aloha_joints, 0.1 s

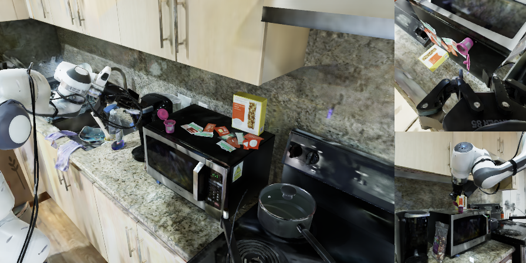R joints -4 -5 16 -111 -63 119 46, 642 -37 405, 49 -71 -51, 32 69 -65, 45. Camera -332 -715 925, 80 35 -48, 40 -92 0
[-0.067, -0.084, 0.276, -1.940, -1.098, 2.071, 0.807, 0.51]

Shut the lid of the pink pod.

[-0.072, -0.071, 0.281, -1.921, -1.120, 2.075, 0.829, 0.51]
